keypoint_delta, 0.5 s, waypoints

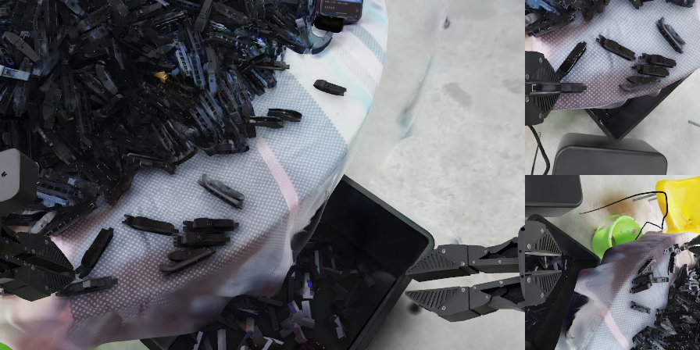R 180 559 153, -66 75 11, 16 0 99, 19. L -243 580 172, 29 96 5, 20 0 -98, 10. Camera 650, 0 89 47, 100 0 0

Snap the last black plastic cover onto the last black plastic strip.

R500500500499500496501500505 L544524508469508505473508486
